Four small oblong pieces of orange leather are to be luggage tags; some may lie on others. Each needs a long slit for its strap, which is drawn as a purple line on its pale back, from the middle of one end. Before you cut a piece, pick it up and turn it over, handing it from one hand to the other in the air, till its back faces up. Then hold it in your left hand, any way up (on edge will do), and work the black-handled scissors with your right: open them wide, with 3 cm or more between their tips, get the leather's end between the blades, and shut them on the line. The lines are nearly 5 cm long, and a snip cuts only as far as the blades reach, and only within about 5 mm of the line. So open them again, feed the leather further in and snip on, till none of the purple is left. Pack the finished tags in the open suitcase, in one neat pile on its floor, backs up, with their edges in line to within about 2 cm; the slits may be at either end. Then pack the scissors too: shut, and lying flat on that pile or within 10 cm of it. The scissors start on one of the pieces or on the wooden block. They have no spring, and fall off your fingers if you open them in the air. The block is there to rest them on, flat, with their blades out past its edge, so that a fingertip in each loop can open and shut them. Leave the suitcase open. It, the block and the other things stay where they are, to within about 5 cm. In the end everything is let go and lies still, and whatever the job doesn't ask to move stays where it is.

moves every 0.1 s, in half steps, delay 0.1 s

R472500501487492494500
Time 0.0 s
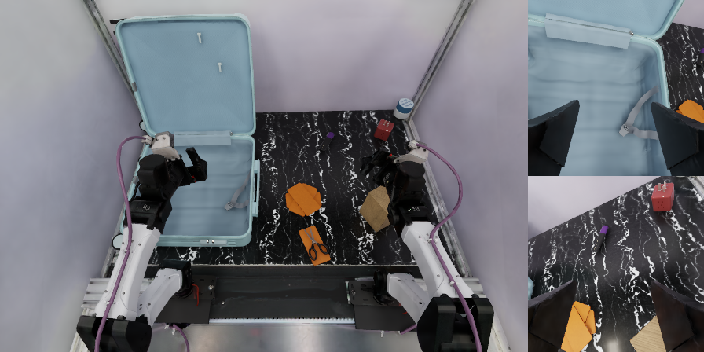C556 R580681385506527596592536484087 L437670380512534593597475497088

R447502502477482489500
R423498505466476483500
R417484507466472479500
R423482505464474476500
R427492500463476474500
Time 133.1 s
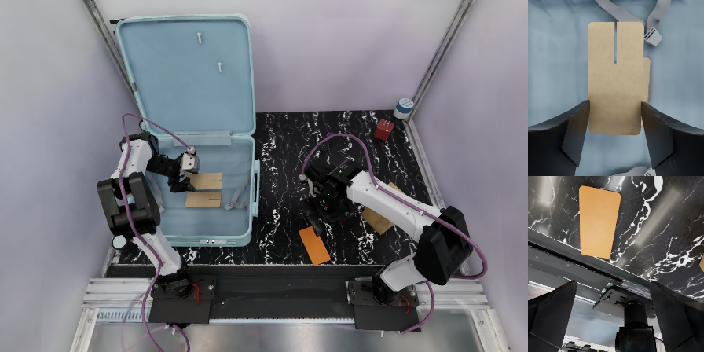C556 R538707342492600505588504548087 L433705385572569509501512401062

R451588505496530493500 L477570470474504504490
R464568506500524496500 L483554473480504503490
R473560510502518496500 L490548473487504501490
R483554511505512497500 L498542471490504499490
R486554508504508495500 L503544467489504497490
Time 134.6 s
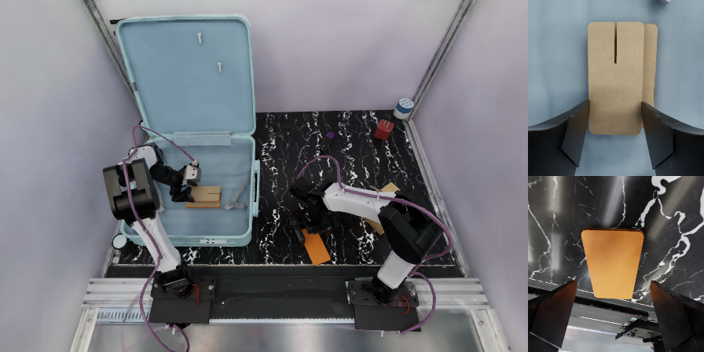C556 R531729342494600502594505535087 L428725385569573503500504400062

R499516503502502492500 L507510462487502494490
R501514502502504492500 L507508462487502494490
R501514502500502493500 L507508462487502494490
R501512502501502494500 L508506464487502494490
R500506504502502496500 L509502473490502495490
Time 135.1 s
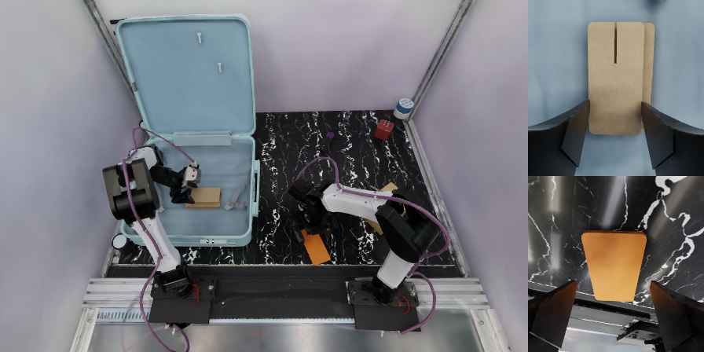C556 R530731341495600501594504534087 L428726384569572501500502400062

R501502506 L507500481493502497490
R502500503 L504498491
L502498496
hold
hold
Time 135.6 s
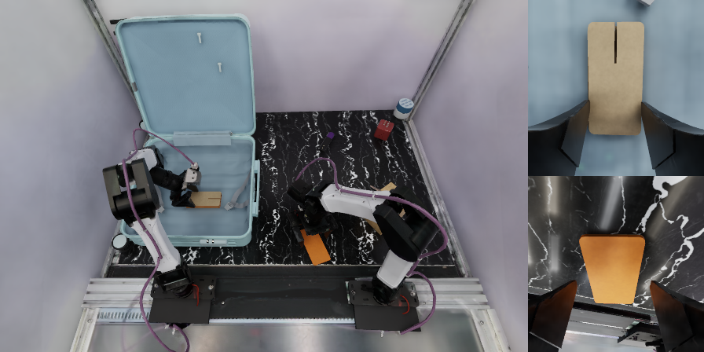C556 R530731342497600503594502533087 L429726380570571498498498400062

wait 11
R496504498498498497500
R495510496495498496500
R495510496495498496500
R497510499495498496500
R498508501495500496500
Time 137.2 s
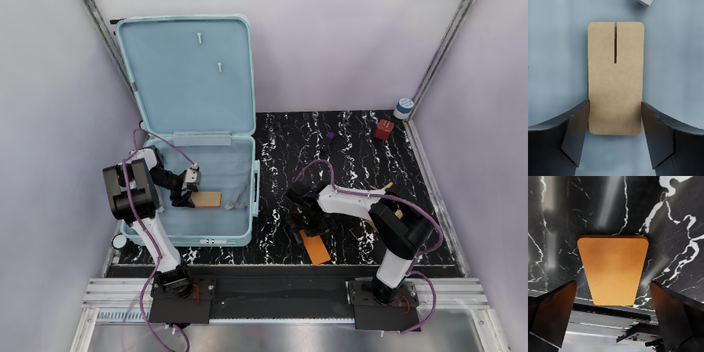C556 R531733340499600500594501535087 L429726380570571497498498400062

R497504502
R497506502
R497506502498500497500
R497504502
R500500500500500500500
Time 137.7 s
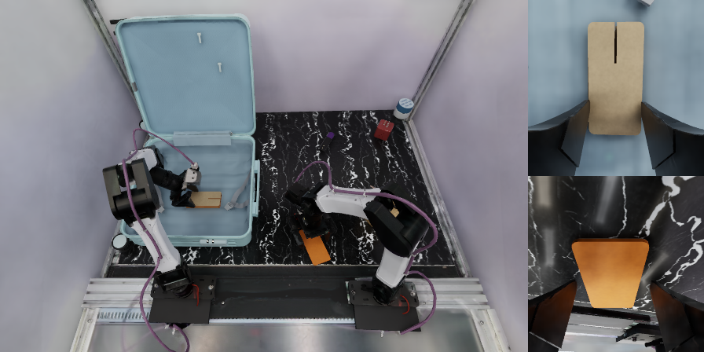C556 R531735340501600498594500535087 L429726380570571498498498400062

hold
hold
hold
R500500500500500500460
R500500500500500500460
R500500500500500500460
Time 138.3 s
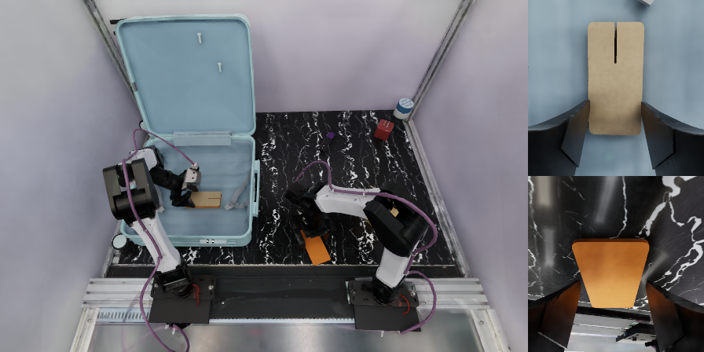C556 R531735340501600498594500535069 L428726380570571498498498400062

R502500499500500500460
R502500499500500500460
R502500499500500500460
hold
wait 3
R500470500499502503490 L500498500500500500527
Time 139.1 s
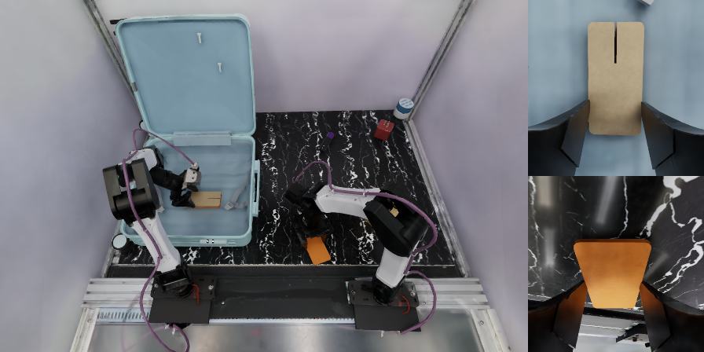C556 R531735340501600498594500535062 L428726380570571498498498400062

R499440503500502504490 L500500500500500500527
R499428503500502507490 L500500500500500500526
R490412511503508520490
R483408518504512533490
R484416519502514537490 L507470500496498498500
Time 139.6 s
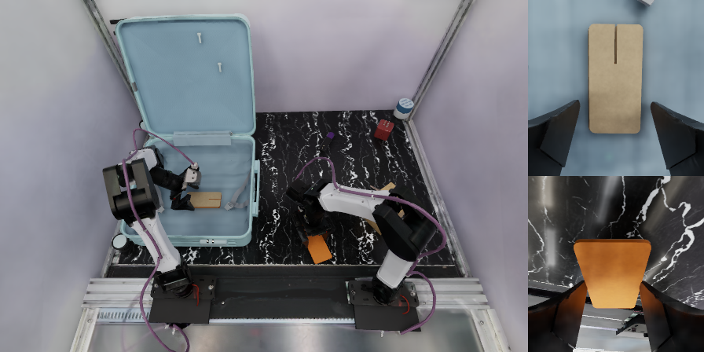C556 R531729340498600500594502534062 L428726380570571498498498400087

R484424519501514539490 L512440500492496495500
R481434514501512535490 L515420498491494494500
R478434514500510538490 L536416490478488488500
R476430518500512542490 L559424477466482479500
R475424520502514548490 L575436472454476475500
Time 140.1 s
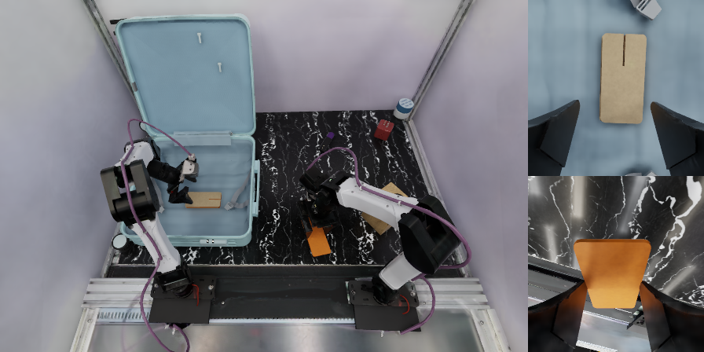C556 R531719342481598502595518525062 L429717383571570499502498400087

R475420520503516550490 L582442473449474471500
R470418521504514552490 L580442474446470470500
R470422521505514553490 L579440479446470470500
R468424524503514554490 L579442479445470468500
R468426524503516554490 L578442482445470468500
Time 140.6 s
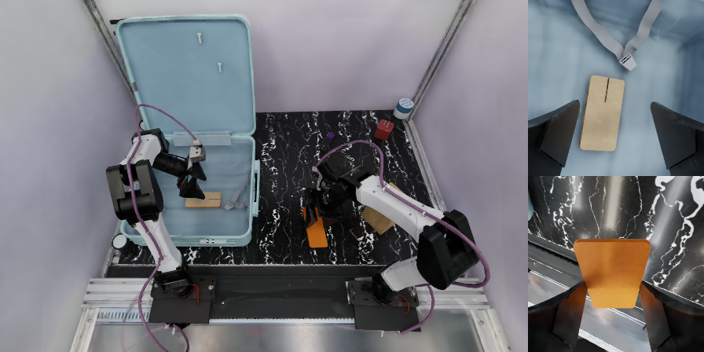C556 R529708346459591507590540515062 L442706381581558495513473404087

R467426527504516556490 L579442484445470468500
R466426528506516555490 L579442486446468470500
R463426532507514557490 L580440488446470470500
R464424537507514557490 L579438491449470471500
R463424539508514559490 L579438491450470470500
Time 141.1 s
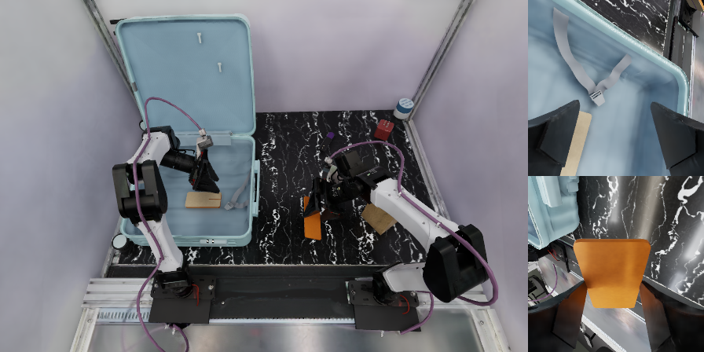C556 R527701349441580513581559506062 L454698379589544493520447418087

R464422541510514557490 L579442491453468470500
R462420545511514559490 L580446493452468468500
R461416548513514558490 L580448500455470469500
R463418551513514558490 L580448507457470468500
R465416554515514559490 L581450513457470468500
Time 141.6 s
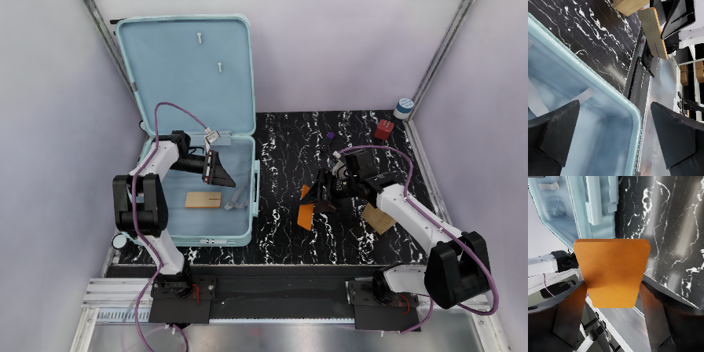C556 R523694356424561523562579497062 L469688374596529500524421443087

R467416556515512559490 L583450517458470467500
R466412559518512559490 L589448518457470465500
R467410561520512558490 L598442517456468464500
R468414562519512557490 L604436513455466462500
R471422560517512553490 L606434512455464462500
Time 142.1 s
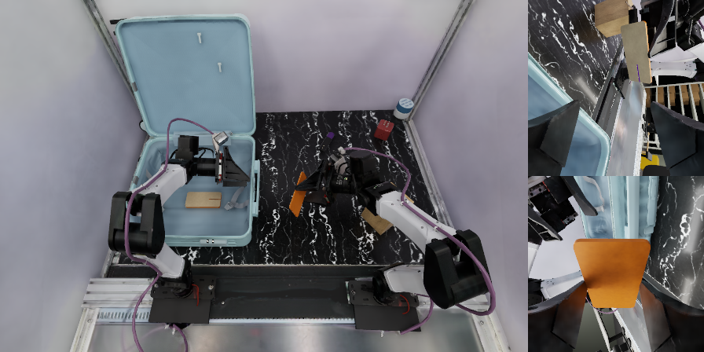C556 R518687364414538534538592492062 L480686374598518507520408467087

R477426554516510549490 L600432513459460464500
R481428545517508543490 L589432518464460466500
R487434532518504533490 L561436523478464472500
R490438525520504528490 L540440530489468474500
R493446523518504524490 L524452532495470480500
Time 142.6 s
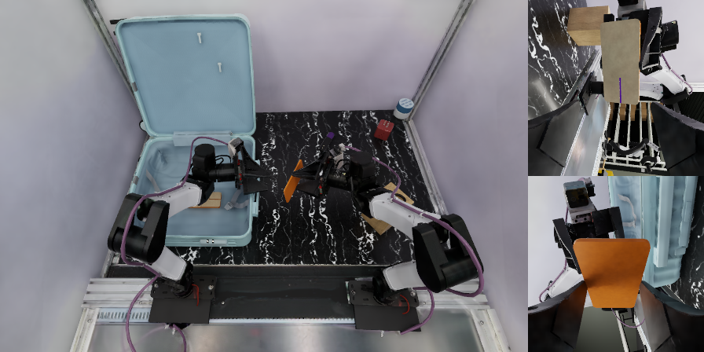C556 R514682372411519542517598491062 L495681372598510515511401494087

R492454521515504521490 L522466524497474483500
R492460521514504519490 L524474516497480488500
R493462519513504518490 L521476515500480488500
R492464517513504518490 L519478516500480488500
R493464516512504516490 L518480514500480488500
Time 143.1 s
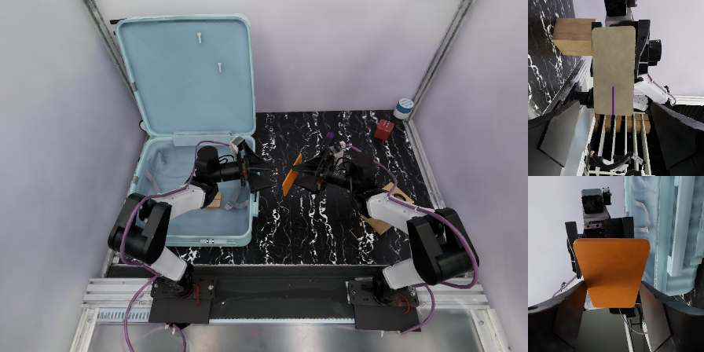C556 R514679375411511544509599493062 L499677373598505521505400502087

R494466513513504513490 L513482513501482490500
R495468510514502510490 L508484514505486492500
R497472507512502509490 L502484515507486493500
R496476505511500507490 L501486513510488494500
R498478504511500507490 L500486512510488494500
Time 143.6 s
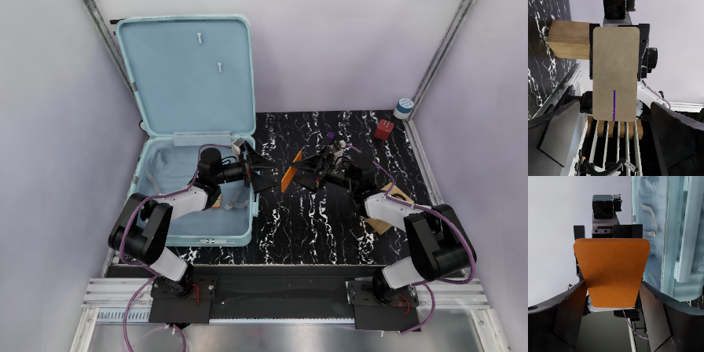C556 R513677377412507546504600493062 L501676373597505525503400507087

R498478504510500505490 L502486511511490495500
R498480504510500505490 L501488509511492495500
R498484501509500504490 L501488506510494496500
R498488501507500503490 L499490503507496496500
R499494503 L500494500
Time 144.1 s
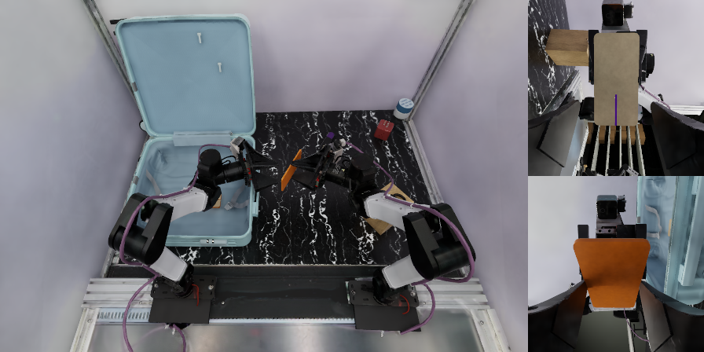C556 R513675377412502547501600497062 L502675375596502530501400503087

R501498502
hold
hold
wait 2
R500500500538500478490 L501502497
R500500500579500456490 L501502494
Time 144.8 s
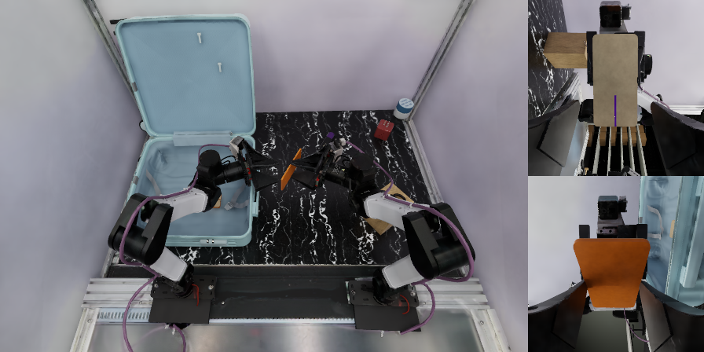C556 R513674377412501547501600499062 L502674375595500531500400502087

R501500502615500438490 L501502494
R500490500637498429490 L500502496
R500476500651496425490 L499504498
R499474503656496422490 L500504500
R501478506657498419490 L500506500
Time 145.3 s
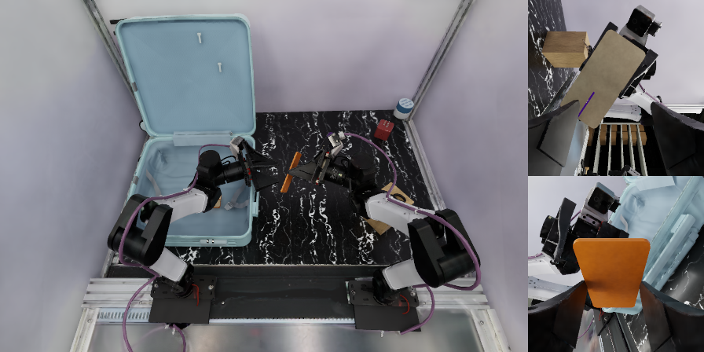C556 R512677376411503546531577556062 L502674374595500530499400501087

R504482510657500419490 L500504500
R506484510657502419490 L500504500
R509484511657502419490 L500504500
R511490510655502420490
R511500507653504417490
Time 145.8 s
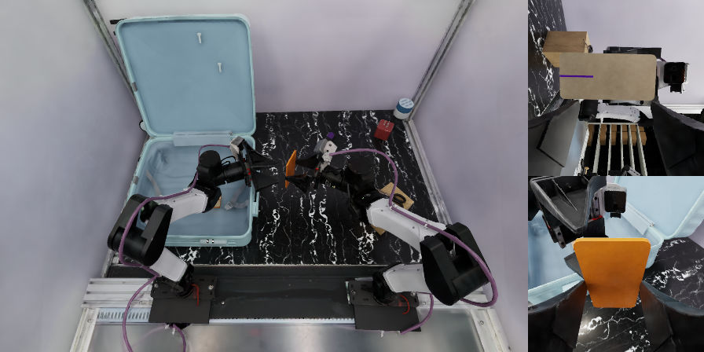C556 R511674376411501545545488589062 L502674374595500530500400502087

R513506506651504418490
R510498505654504418490
R512486504658502421490
R509476504661500421490
R503472498621500444490
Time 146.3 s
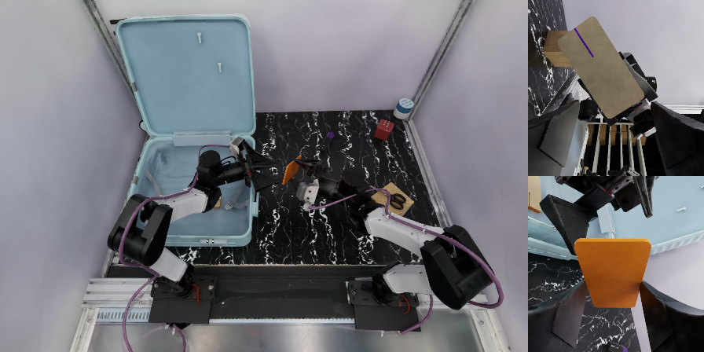C556 R512678376411505546518412544062 L502674374595500530500400502087

R497476492579500465490
R492482486543500483490
R489488483524500490490
R491494482515502493490
R495494484510502496490
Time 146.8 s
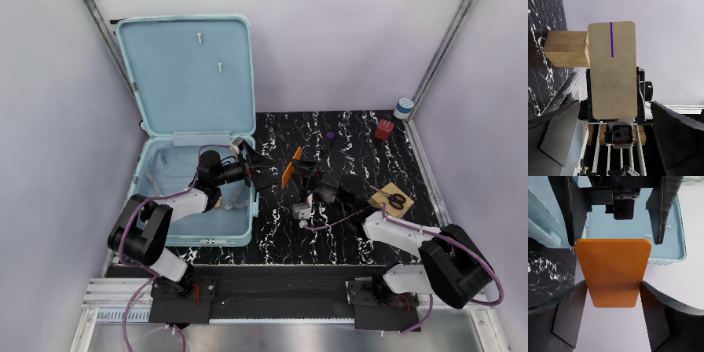C556 R510675375411503546499400505062 L502674374595500530500400502087

R500496488506502499490
R505492492506502499490
R506490494507502500490
R505490492507500500490
R505490492
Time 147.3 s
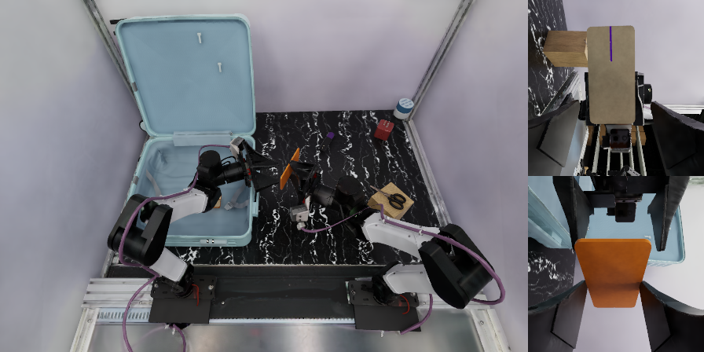C556 R509676374412504547498400504062 L502674374595500530500400502087

R503490493
R500488496
R499494498
hold
hold
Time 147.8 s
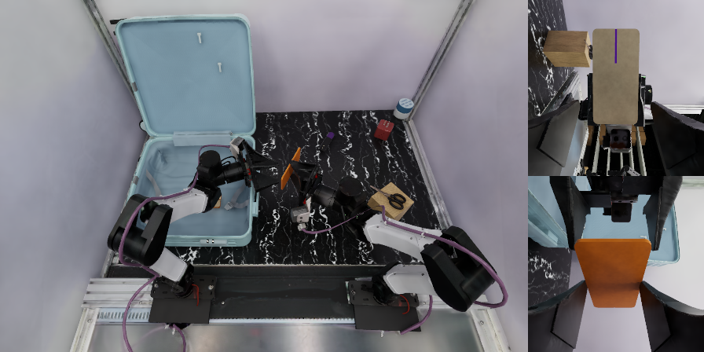C556 R510674373412502547498400501062 L502674374595500530500400502087

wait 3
L508500495
L518500491
L523500488
L516500492
L512500497
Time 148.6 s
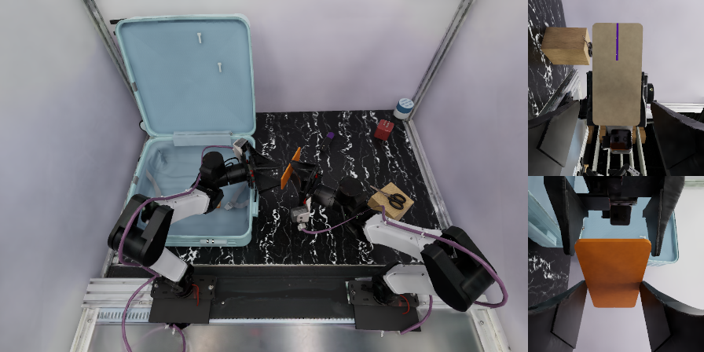C556 R510674373412502547498400501062 L504674373596501529500400502087

L510500501
L515498498
L516498495
L514498496
L507498500
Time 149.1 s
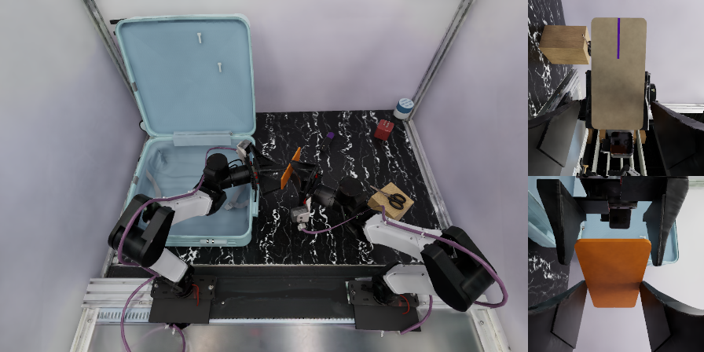C556 R510674373412502547498400501062 L507675371596501529500400502087

L504498502
L500498504
hold
L499500503500498500460
L499500503500498500460
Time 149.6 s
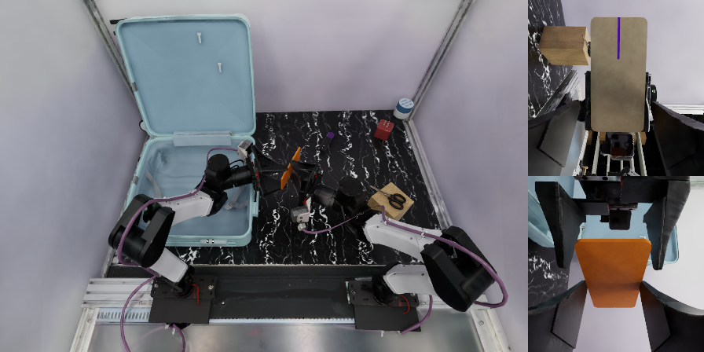C556 R510674373412502547498400501062 L508675371596501529500400502087

L501498502500498500460
L501500502501500502460
L501500502501500502460
L501500502501500502460
hold
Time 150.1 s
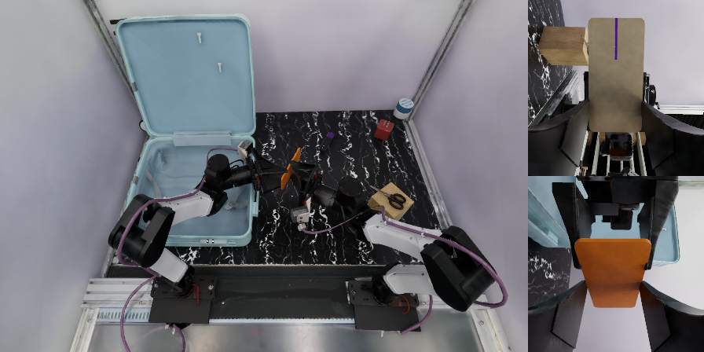C556 R510675373412502547498400501062 L508674371596501530500400502062

hold
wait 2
R500498500500500500526
R500498500500500500526
R500498500500500500525
L501490502
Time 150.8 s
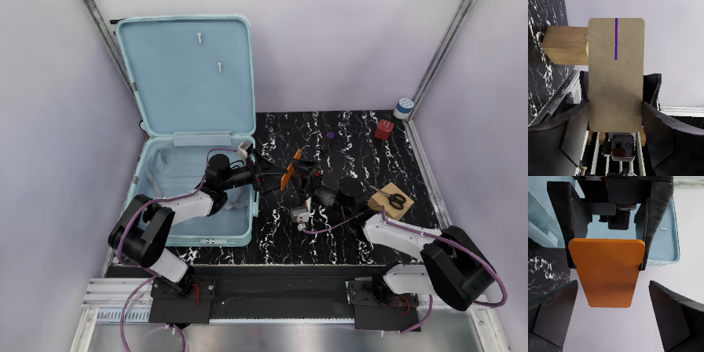C556 R510675373412502547498400501084 L508676371595503530502400504062

L500484500506500494490
L500484500506500494490
L500484500506500494490
R528500488497502499500 L500486500504500495490
R555500475494504499500 L500490500
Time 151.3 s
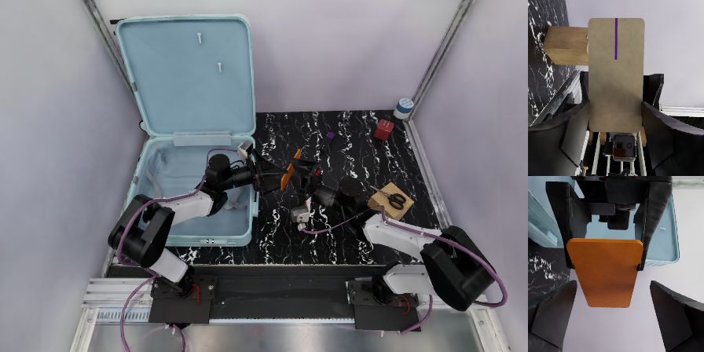C556 R510674373412502547499400501086 L508676371595503530502400503062

R580502462492504498500 L500494500
R591508465477512498500 L500496500
R584522472463516497500
R574542482446522496500 L498502501508506509490
R569556490436524495500 L498502504521512518490
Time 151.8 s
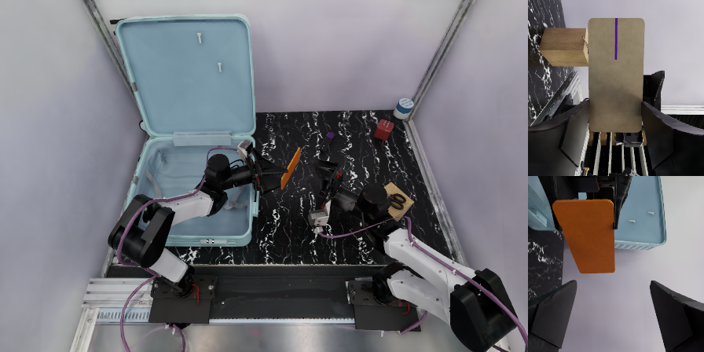C556 R523667368415498553502400499086 L508674371595501530500400501062

R571558496430528494500 L496506505531516528490
R574540501434532496500 L494512501536520534490
R579530498435536498500 L487526498535520537490
R580532495436536500500 L485530495534522540490
R579536491436536500500 L483530492536524539490
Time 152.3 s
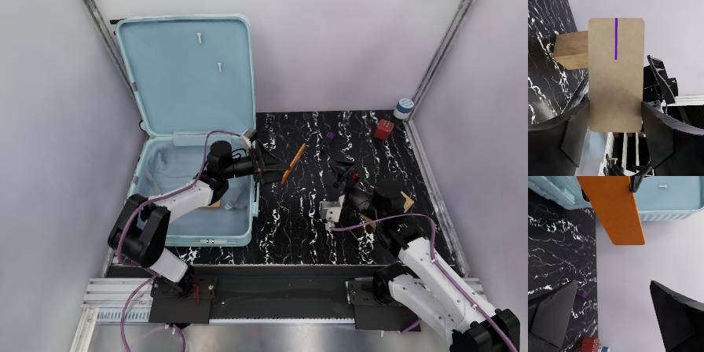C556 R536670367425518564503405530086 L509672374597508524512402482062

R580536488436536500500 L480528491537524541490
R579534484436536500500 L479530489537524541490
R578532482439536500500 L479534489535524542490
R576536481439534500460 L478536488533526541490
R574542480437534501460 L478538488531526542490
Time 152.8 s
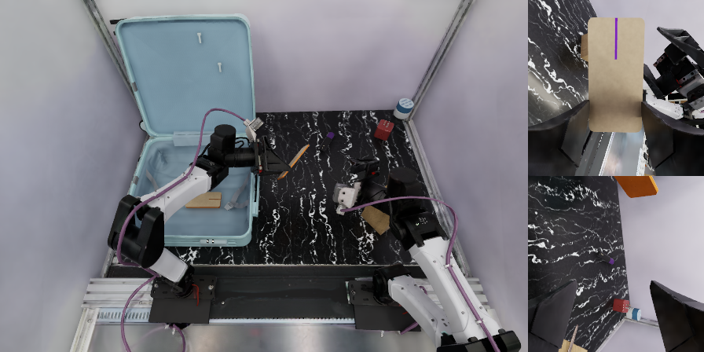C556 R551670367440536571512416553081 L508671375596522517527415456062

R573546478437534501460 L479544489531526542490
R571542475438532503473 L480552491527524544490
R569538471441532504478 L480556491527522544490
R566538471441532504489 L482554490527524544490
R564536467444532504500 L481550488529524543490
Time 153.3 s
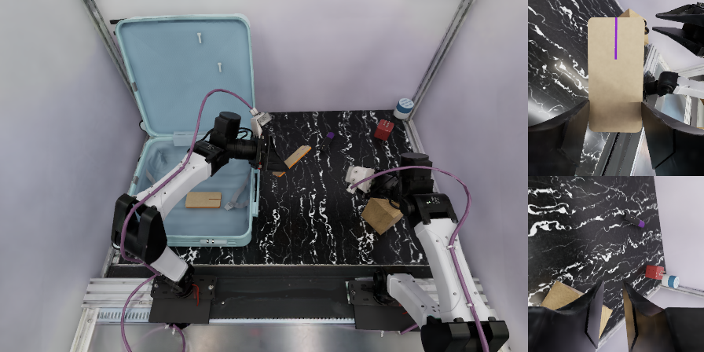C556 R565676367455559567526437573022 L507670376592537514536435434062

R563534465444532504500 L480548491529524543490
R565536464444534504500 L479546492529522543490
R565534464444534504500 L479544492530522545490
R562536464444534504500 L479544492530522545490
R561538465444534504500 L477542493530524545490
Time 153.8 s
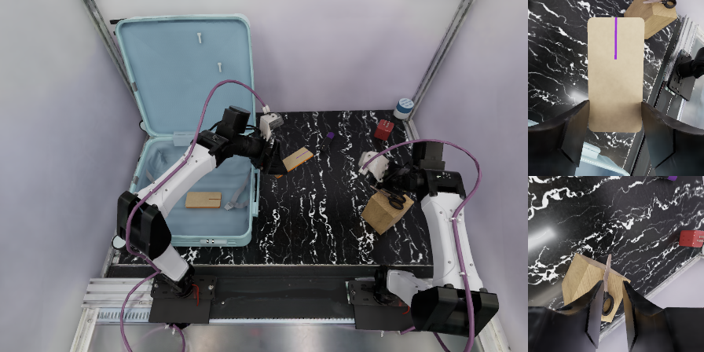C556 R578681366466576555541459581022 L506672377585551515539460417062

R558538464446534503500 L475542494529522543490
R551538464448532504500 L476542496525520541490
R539530464457526503500 L478540495519516535490
R527526467466520502500 L480536494512514530490
R518522468473516502500 L481534495509512525490
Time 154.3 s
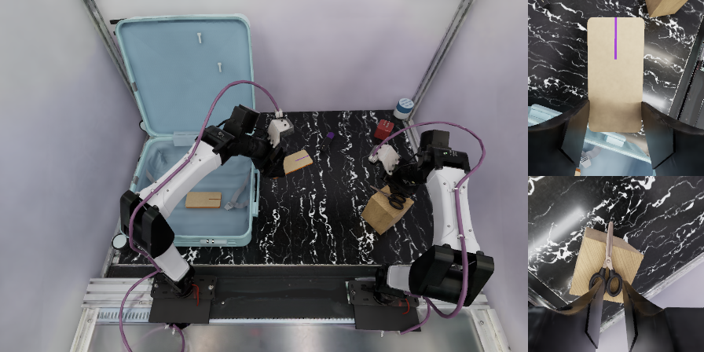C556 R588688365474589539555481581022 L505673377576563519535485407062

R514520473479514504500 L482530494505512523490
R513520475480512503500 L486530492504510521490
R511522477482512504500 L489528490503510520490
R509524476482510504500 L488528489502510518490
R509524476482512504500 L488526489501508516490
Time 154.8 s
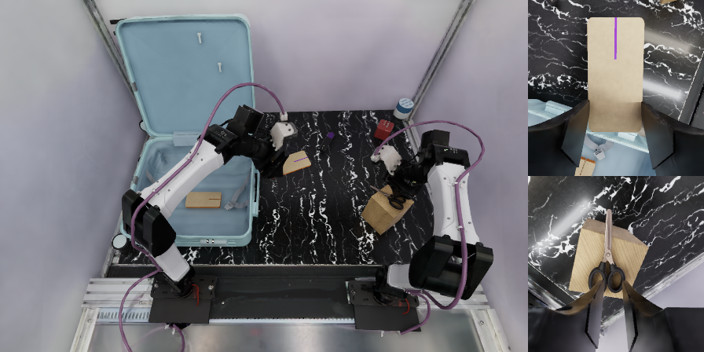C556 R591691364477591534559485579022 L504674378571567521532496405062

R507526477482510504500 L488524491500508514490
R504524476482508504500 L489524490498506513490
R501520476484508505500 L491522489495506510490
R500516477486506504500 L491522489494506509490
R499514475486506504500 L493522488494506509490
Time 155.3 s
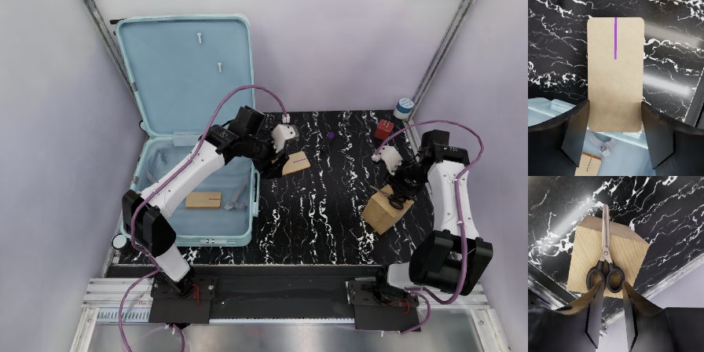C556 R592692364478592532561488578022 L503675378569569522531500405062

R499514475486506504500 L494520490493504507490
R497514476487506506500 L495516492494502506490
R498514478487506506500 L499508494
R496512479489504505500
R496508486492502503500
